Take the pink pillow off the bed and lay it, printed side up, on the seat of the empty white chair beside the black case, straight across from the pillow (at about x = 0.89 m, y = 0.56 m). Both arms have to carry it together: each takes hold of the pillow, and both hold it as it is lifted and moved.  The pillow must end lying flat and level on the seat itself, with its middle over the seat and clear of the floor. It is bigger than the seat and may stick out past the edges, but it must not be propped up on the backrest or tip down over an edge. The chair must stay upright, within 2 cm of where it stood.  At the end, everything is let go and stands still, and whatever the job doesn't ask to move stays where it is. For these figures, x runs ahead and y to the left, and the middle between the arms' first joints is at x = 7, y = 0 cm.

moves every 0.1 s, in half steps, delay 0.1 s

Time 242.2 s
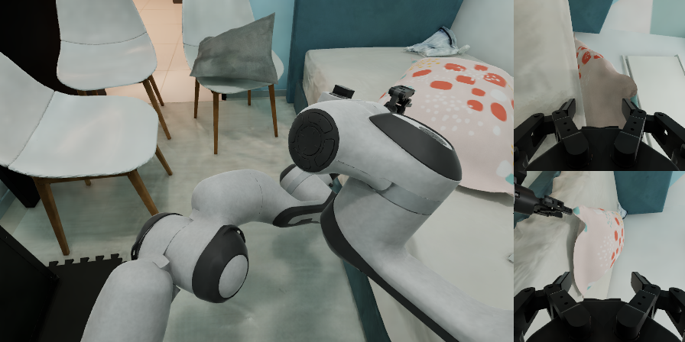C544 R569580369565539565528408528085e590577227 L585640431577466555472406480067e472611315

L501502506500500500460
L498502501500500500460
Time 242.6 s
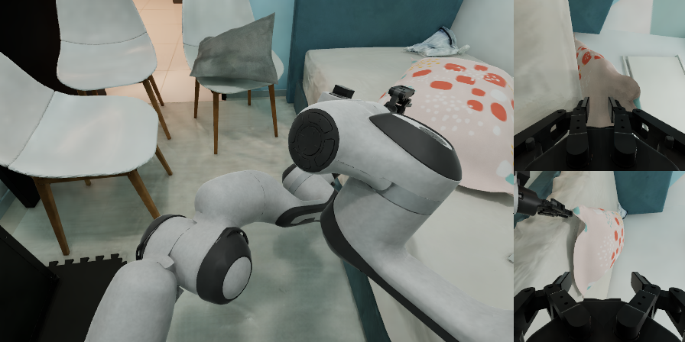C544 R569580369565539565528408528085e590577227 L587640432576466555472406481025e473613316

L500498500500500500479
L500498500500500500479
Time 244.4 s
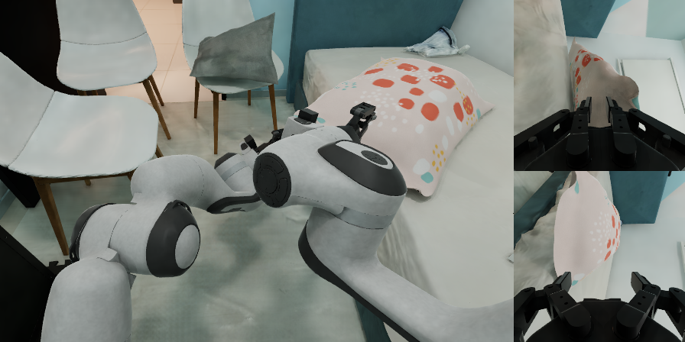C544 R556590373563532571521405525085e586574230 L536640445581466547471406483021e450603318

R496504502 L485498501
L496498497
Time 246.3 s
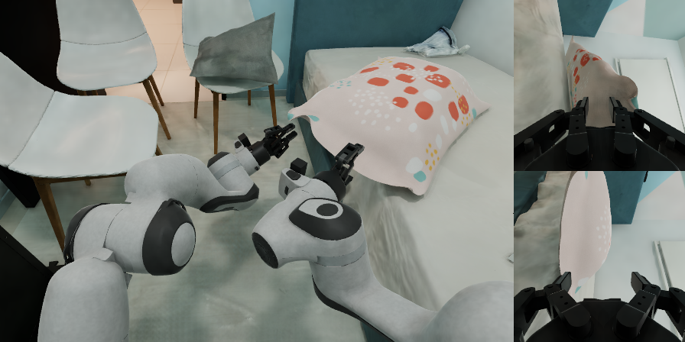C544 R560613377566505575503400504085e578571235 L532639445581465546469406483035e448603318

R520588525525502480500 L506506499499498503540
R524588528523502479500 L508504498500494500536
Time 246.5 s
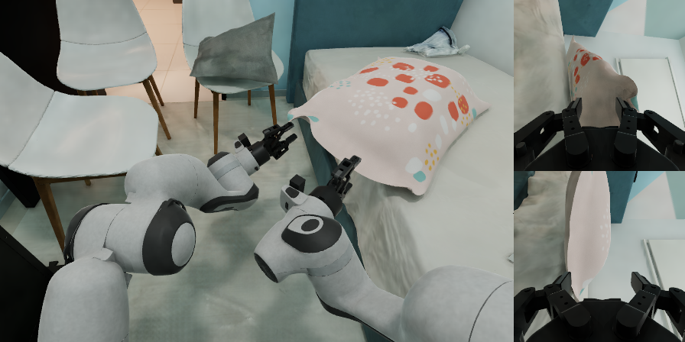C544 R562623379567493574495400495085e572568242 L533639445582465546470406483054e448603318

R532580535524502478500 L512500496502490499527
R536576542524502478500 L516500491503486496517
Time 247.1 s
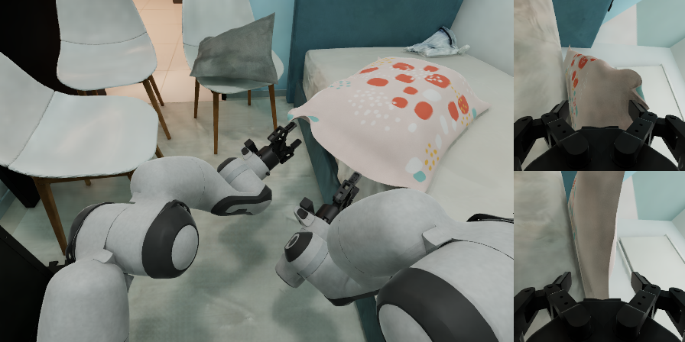C544 R574641392563461567473408472085e555568282 L537639444573461556469408477085e450601316

R541482546 L519500490503484496500
R532484539 L516498491502486499500
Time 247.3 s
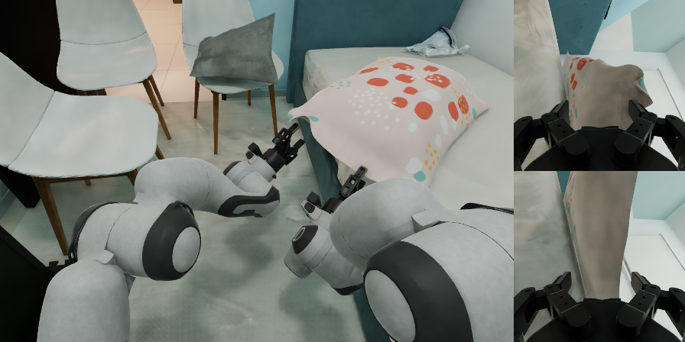C544 R579641396562458566471409469085e555570287 L539639443570460559469409474085e451600316

R523492526497500499460 L507500496502488499460
R517494518499500498460 L506500494502492499460
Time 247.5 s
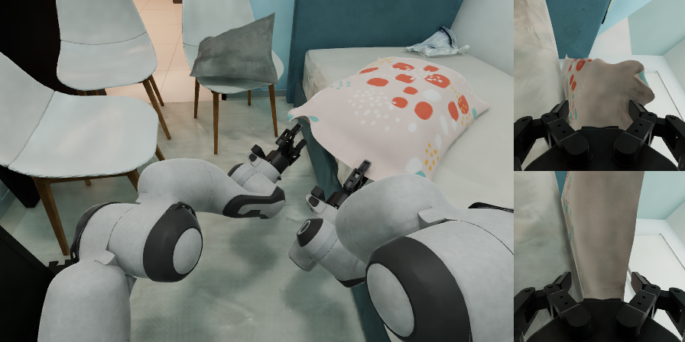C544 R582638401562458566471409469083e556570288 L541638442566458563470409471083e452600315

R508500507500500500460 L504500495500496500460
R504502503498500501460 L499502498500498500460e490502503
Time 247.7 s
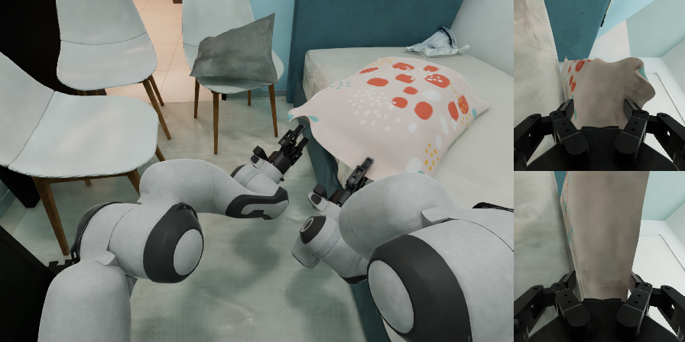C544 R583638402562457566471410469072e557570288 L542638442564458564470409470071e453600315

R504504503498502501460 L497502499500500500460e488502504
R504502503498502501460 L497502499500500500460
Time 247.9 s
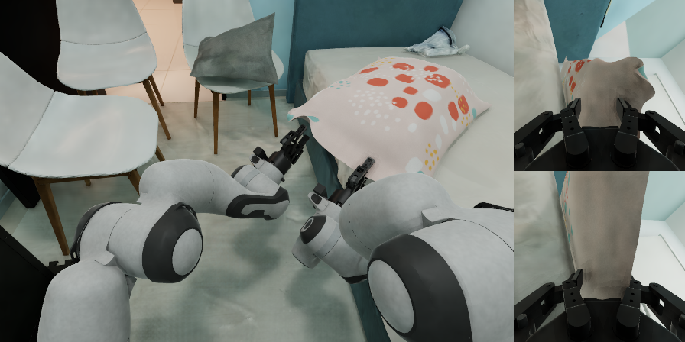C544 R583638402561457566471410469053e557570288 L542638442564458564470409470052e453600315

R504500503500502500460 L500504500500500500460
R505500502500502500461 L500500500500500500467
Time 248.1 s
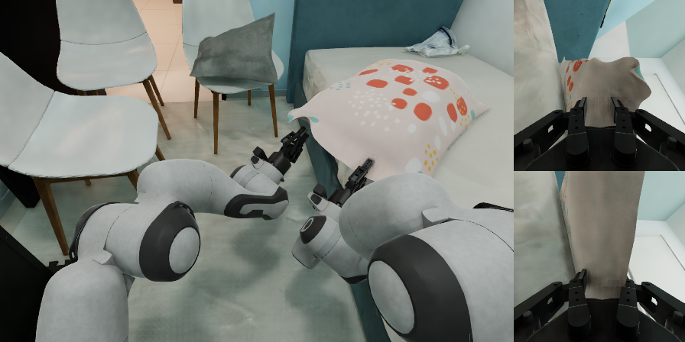C544 R583638402562458567471409469039e557570288 L542638442564458564470409470033e452600316

R504500503500502500461 L500500500500500500467
R504500503500502500461 L500500500500500500467
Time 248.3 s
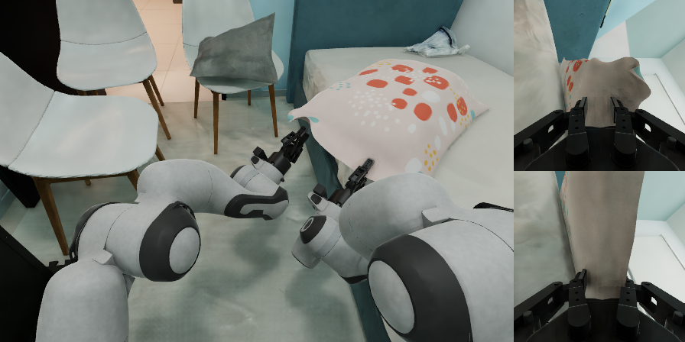C544 R583638402562458566471409469039e557570288 L542638442564458564470409470033e452600316

hold
hold
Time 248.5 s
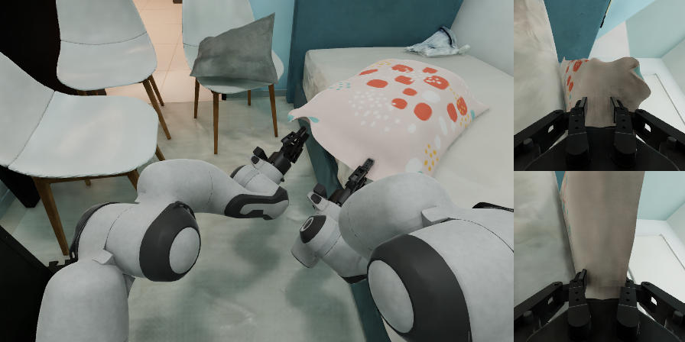C544 R583638402562458566471409469038e557570288 L542638442564458564470409470033e452600316

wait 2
R500490500 L496490497
R498482496 L495482496
R494460492501500497490 L491460491
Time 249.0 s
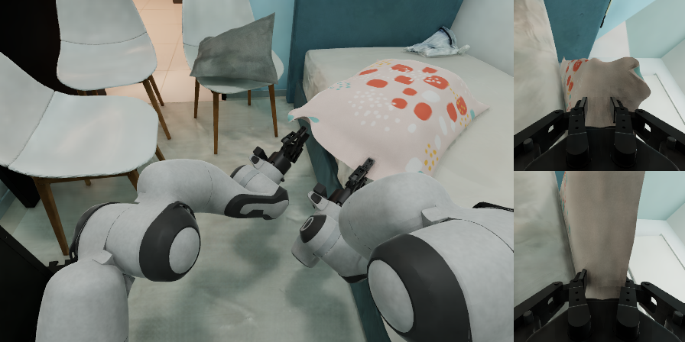C544 R584638402562458566471409469038e557570288 L542638442564458564470409470032e452600316

R492444486 L491444487503502496490
R491434482504500495490 L489436483e480470479
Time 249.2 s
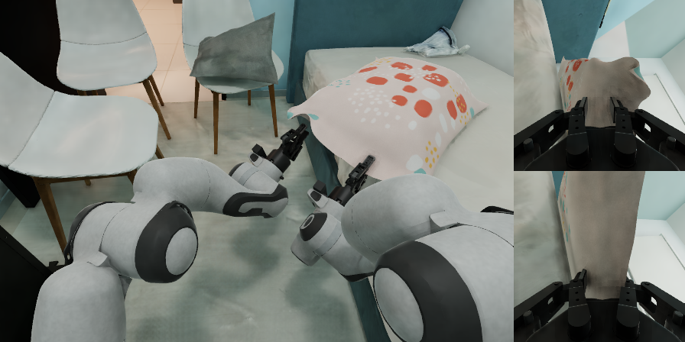C544 R583635402562458566472409469038e557569285 L541636441564458565470409470032e451598314

R489438483 L487440484503500496490e478472480
R488450486 L487450489
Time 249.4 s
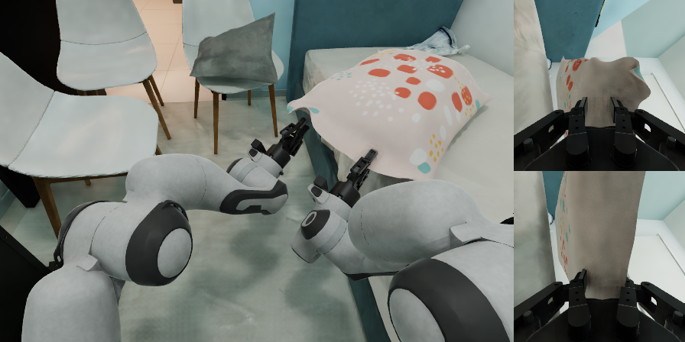C544 R582627400562457566470410468038e559567278 L540627440563456564469410469032e449594312

R492456489503500496490 L490458490
R497478490 L497478495
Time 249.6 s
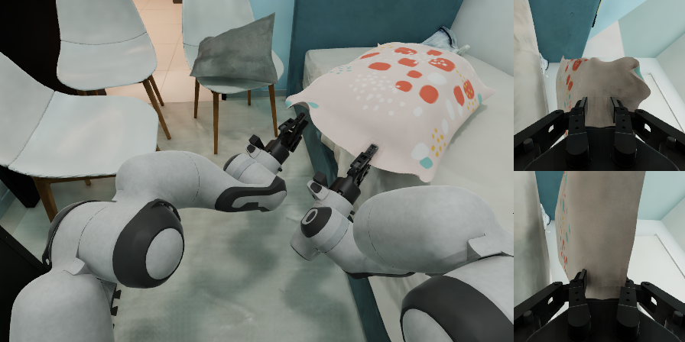C544 R581623400561456566470410468038e560566275 L539624439563455564469410468032e448592310

R499490494 L498492496
R500498496
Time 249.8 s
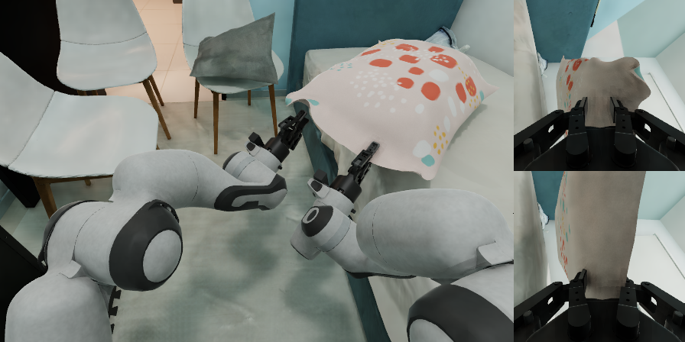C544 R580621399561456565470410467038e560566273 L538621438563455563469411468032e448591309

R500496496 L500496500
R500494496 L500494500
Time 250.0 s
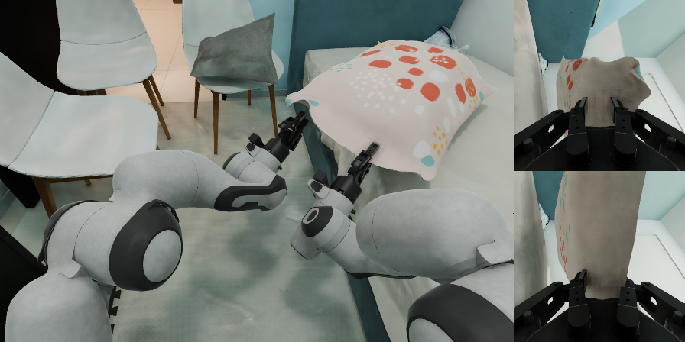C544 R580621399561456566470410467038e560566273 L538621438563456564469410469032e448591309

R500494496 L500494500
R498496496 L498496501
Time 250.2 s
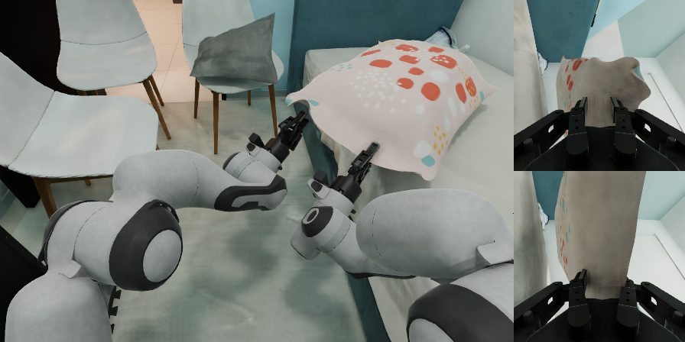C544 R581621399561455565470411467038e560566273 L539621438563455563468411468032e448591309

hold
hold
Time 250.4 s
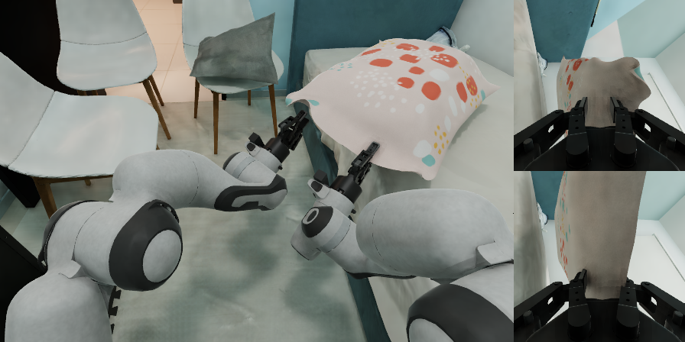C544 R580620399561455565469411467038e560566273 L539621438563455563468411469032e448591309

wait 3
R491490496 L489490497
R482480492 L480480493
R460472481 L457472480
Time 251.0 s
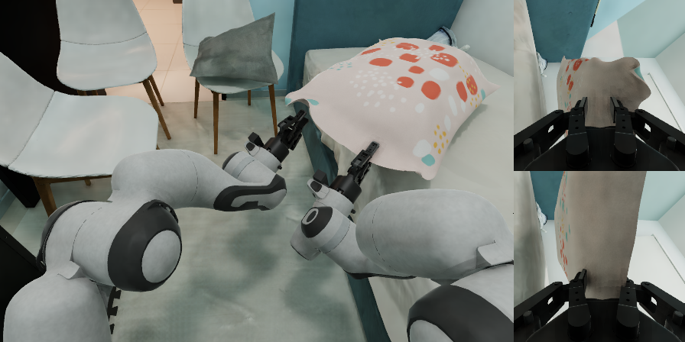C544 R579619399561454565469411467039e560566272 L537620438563455563468411468032e447590308

R446472472498498501490 L442474472502498499490
R424474464 L417476460
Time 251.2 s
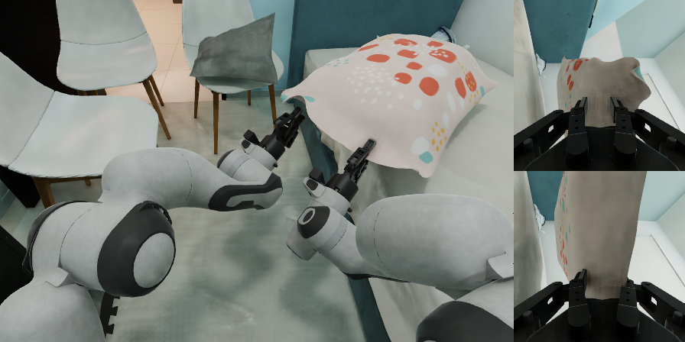C544 R575616397560454565469411467039e561565269 L533616436563455564468411468032e446586304

R414472458500496500490 L407472454502496499490
R402472453 L395470448500494500490
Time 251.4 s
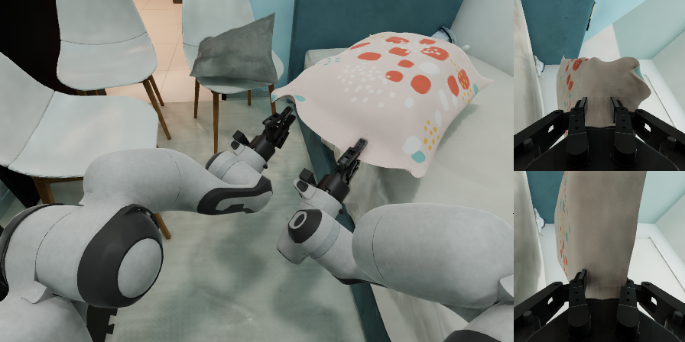C544 R567613393559454566469411466039e561565265 L524614432562455564468411468032e443581298

R398472450501496502490 L391470445
R396474449498496501490 L388474444500494500490
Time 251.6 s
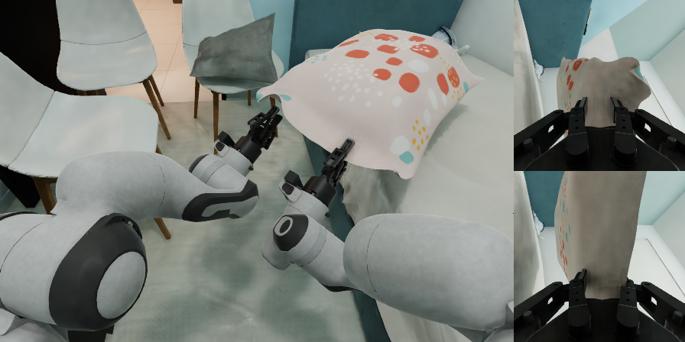C544 R556610389558454567470411466039e560565262 L513610426561455565469411467032e441576290

R396474454498494501490 L387476445
R398478455498494501490 L387478445502494499490
